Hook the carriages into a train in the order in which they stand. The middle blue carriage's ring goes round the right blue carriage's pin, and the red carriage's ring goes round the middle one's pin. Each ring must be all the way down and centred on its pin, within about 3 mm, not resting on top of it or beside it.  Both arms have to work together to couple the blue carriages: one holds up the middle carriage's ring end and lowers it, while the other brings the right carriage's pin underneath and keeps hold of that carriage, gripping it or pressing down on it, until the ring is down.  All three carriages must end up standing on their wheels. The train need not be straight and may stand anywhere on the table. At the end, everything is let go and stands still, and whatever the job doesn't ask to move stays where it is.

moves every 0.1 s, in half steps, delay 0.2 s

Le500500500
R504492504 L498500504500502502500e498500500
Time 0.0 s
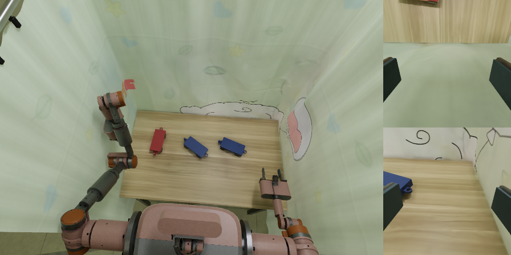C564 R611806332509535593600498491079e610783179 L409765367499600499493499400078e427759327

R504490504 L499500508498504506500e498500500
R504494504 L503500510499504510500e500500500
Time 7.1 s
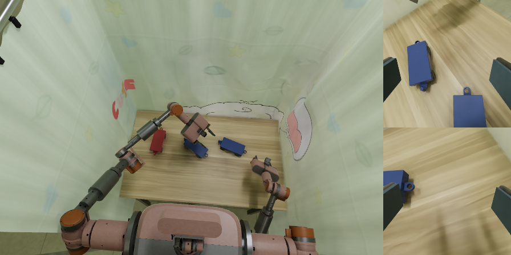C564 R603815349520576561587514454079e575802234 L526795367565569467439520423078e421752334

R450518556472542528500e480464636 L493608488512498529500
R452518554474544528500e501462620 L493598488512498527500
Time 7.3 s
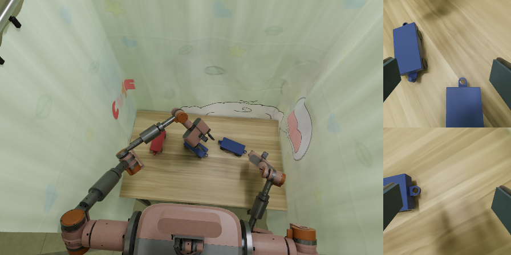C564 R599817355520585549578516440079e571800251 L526807366557577472439517423078e421753333

R458518549476544526500 L499574490510498519500
R457518545480546526500 L499556492507500514500e529520480
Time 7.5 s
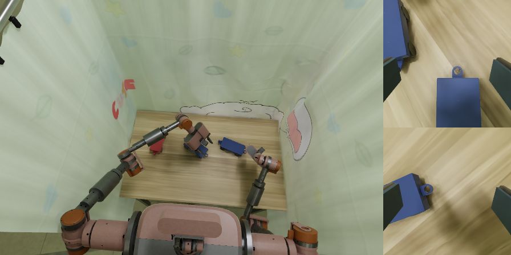C564 R593820361517592534561517423079e568795267 L524820365547585477438513422078e424754332

R449520542482548525500e498458578 L500528496503500508500e523518482
R451520538482550525500e513462571 L502508496
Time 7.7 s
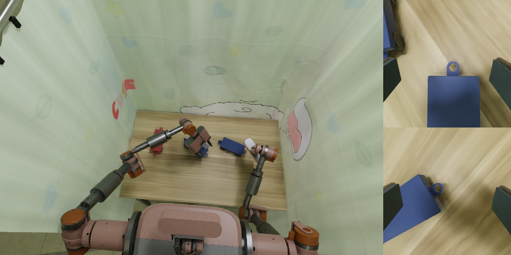C564 R590821364515595527549516415079e567791274 L524825365544587479438513423078e426755331

R457520535486548523500
R454518532488550525500
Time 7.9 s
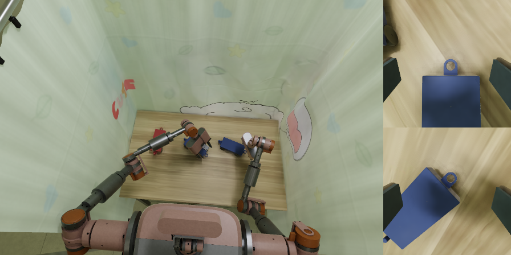C564 R585824368510598518530514406079e566787282 L524828364542588480437512423078e428757329

R450518528488550525500e505470544
R452518528490552525500e517476537
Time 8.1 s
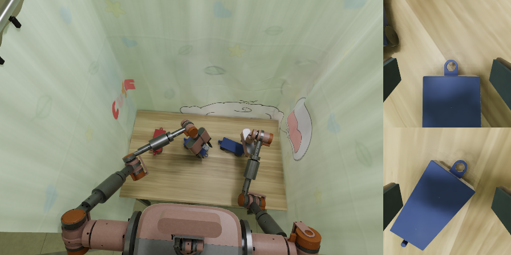C564 R581826371505599512511511401079e567783288 L524827364542588480438512423078e428757329

R462518523492546521500
R461514521493542519500 Le504510494
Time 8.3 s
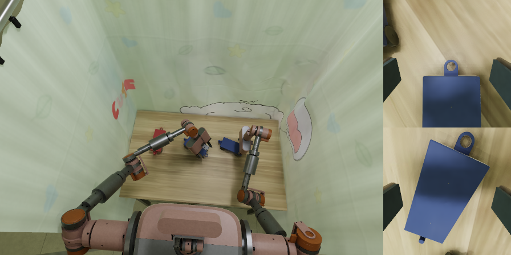C564 R575828374497600507490507401079e566780292 L524827364542588480438512423078e428757329

R471510514495534514500 Le505510492
R477508510497524510500e525504506
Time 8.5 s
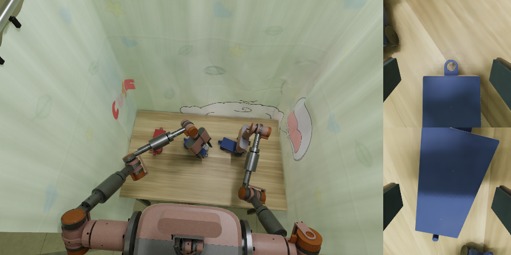C564 R572830376492600506473503404079e567778294 L524827364542589480438512423078e428757329

R488504505498512506500e528510502
hold
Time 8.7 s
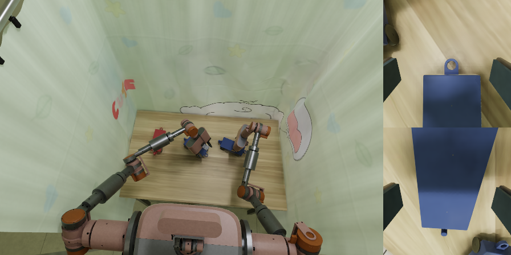C564 R568830378487599505461500408079e566777295 L524827364542589480438512423078e429758328

hold
hold
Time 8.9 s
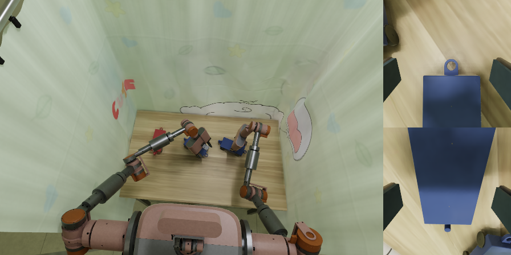C564 R567830379486599506459499409079e569778296 L524827364542588480438512423078e429758328

hold
hold
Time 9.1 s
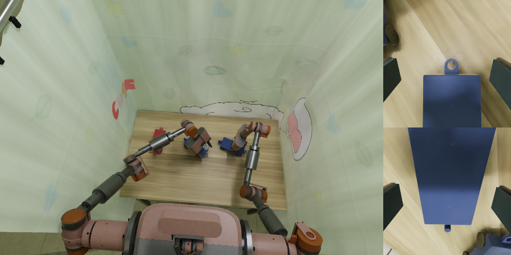C564 R567830379486599506459499409079e569778296 L524827364542589480438512423078e429758328

R490504501 L492508499
R482508503 L484514499
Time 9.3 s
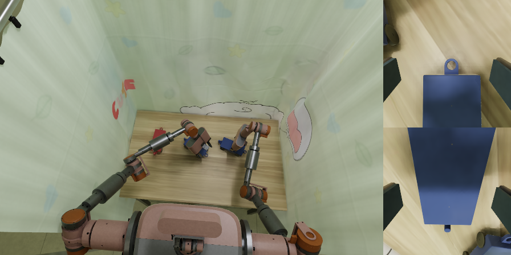C564 R567830379486599506459499409079e569778296 L524827364542589480438512423078e429758328

R488514503 L488520501
R494520500e534516495 L496522502
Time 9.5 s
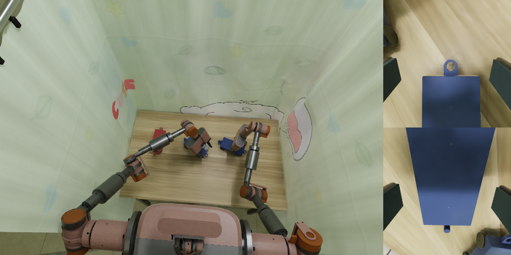C564 R567831379486599505459499409079e569778296 L524828364542588480438512423078e428759328

R498514500e534514497 L500514502
R508506499 L502504500
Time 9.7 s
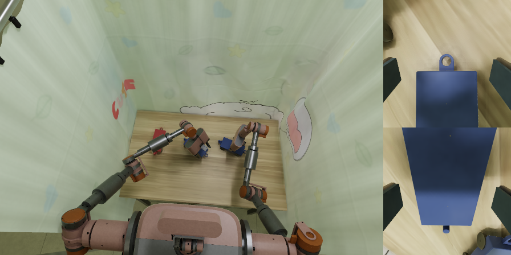C564 R565832379486599506458499409079e569778296 L522830364542589479437512423078e428760327

hold
hold
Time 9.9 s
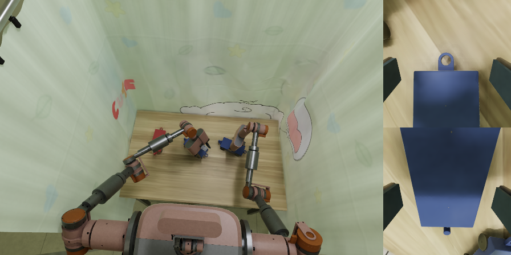C564 R565833379486599506458499409079e572779295 L522831364542589479437511423078e428760327

hold
R498502498 L498502502
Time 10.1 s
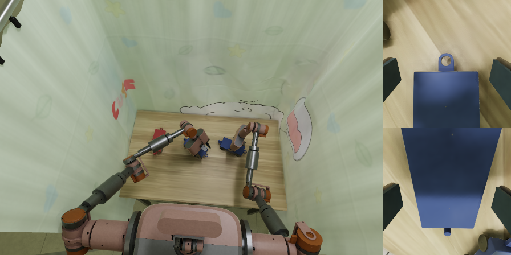C564 R566833379486599506458499409079e573780295 L522831364542589479437511423078e428760327

R496504498 L498504504500498500500
R498514498 L500514504
R500522500e530514494 L500522502
R500532498e538516493 L502530502
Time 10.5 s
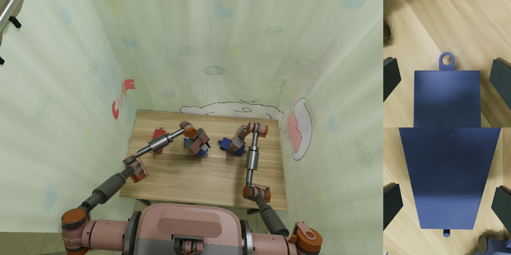C564 R566834379486599506459499409079e573780295 L522832365542589480438512423078e428760327

R506540500 L502534502
R504534500 L502528502
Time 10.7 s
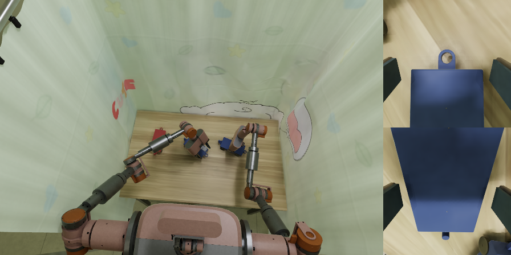C564 R565836379486599506459499409079e575781295 L522835365542589480438512422078e429760327

R500524500 L502520502
R500512498500500500476e516506497 L502510500500500500477
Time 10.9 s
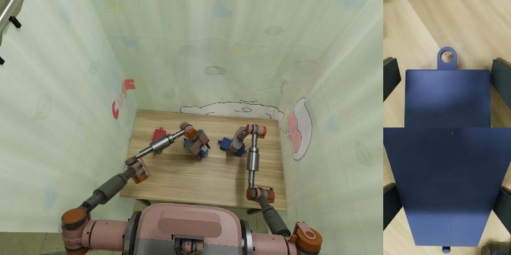C564 R565840379486599506459500409079e577782294 L522838365542589480438512422078e430760326

R500504498500500500476e516506499 L500504500500500500477
R502502500500500498483 L500500500500500500482
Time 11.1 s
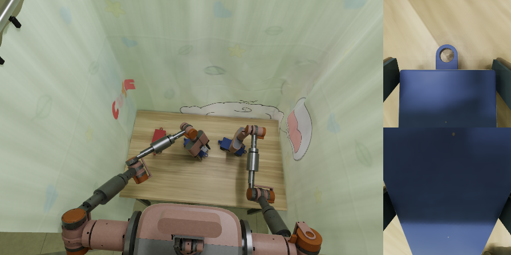C564 R565842379486599506459500409075e578782294 L523840365542589480438512422076e431760326

R502502500500500500483 L500500500500500500482
R500500500500500500483 L500500500500500500482
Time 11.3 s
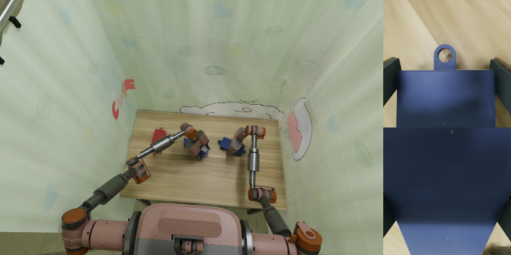C564 R565842379486599506459500409072e579783294 L523840365542589480438512422074e431760326

hold
hold
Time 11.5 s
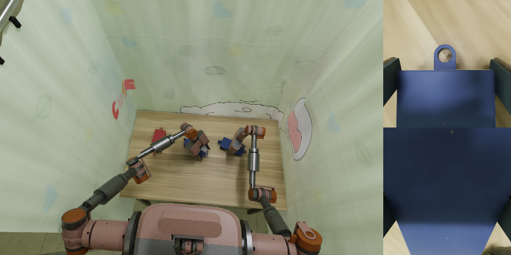C564 R565842379486599506459500409072e579783294 L523840365542589480438512422074e431760326

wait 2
R496492494 L500494500
R491484487 L500488500
R473490462500496500490 L500476500
R453496441500494500490e496534454 L500470500
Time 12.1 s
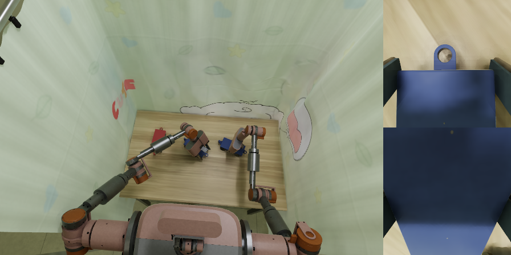C564 R565842378487599506459500409073e579783293 L523839365542588480438512422074e431760326

R442500426500492502490e498538444 L498474502500492500490
R440500422502490500490 L494482504500482500490
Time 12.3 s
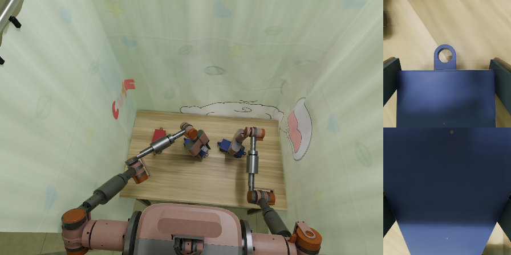C564 R562841374487599506459500409073e578785290 L523837365542588480438512422074e430760326

R448502430500494500490 L490490507502480500490
R451502438500494500490 L488498505502482500490
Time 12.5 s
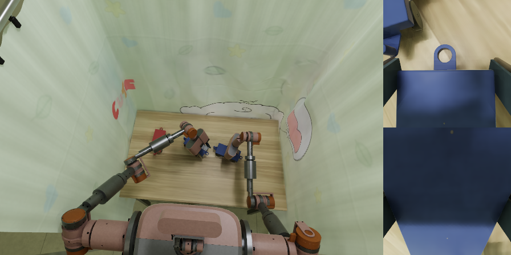C564 R556841366486599505462500407073e577789284 L523834366543588482442511419074e428761326

R471508464e518518475 L490502505500486500490
R487514485e536512493 L494502502500488498490
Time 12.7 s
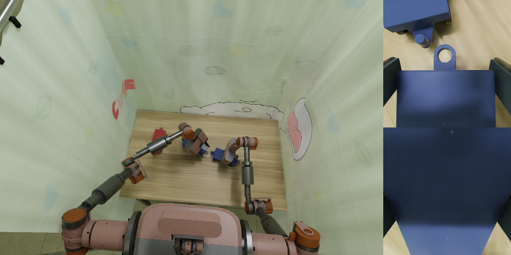C564 R551841359486599505464500407073e575792279 L522833366544589485448511415074e425763326

R502510496 L498500500500494498490
R504504502
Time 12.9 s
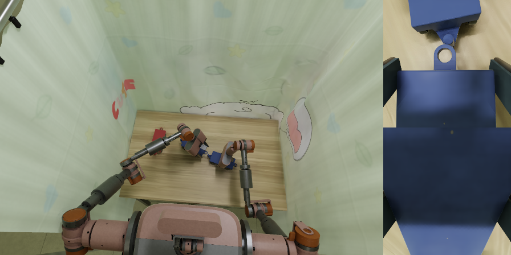C564 R547842355485599505465499406073e576793276 L521833367545589487453511413074e423765325

hold
hold
